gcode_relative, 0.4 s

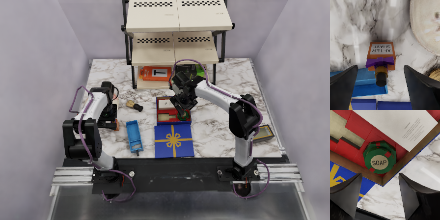R 316 -59 76, 18 16 -97, 61 -79 -1, 59. L 257 320 74, -2 25 -97, 99 11 1, 75. Camera -179 54 929, 51 -1 -86, -1 -100 0

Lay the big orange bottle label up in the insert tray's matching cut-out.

T1 G91 G1 X0.0 Y0.0 Z0.0 A0.0 B0.0 C0.0 S59.1
T2 G91 G1 X-7.6 Y1.5 Z-16.8 A0.0 B1.2 C0.0 S75.5
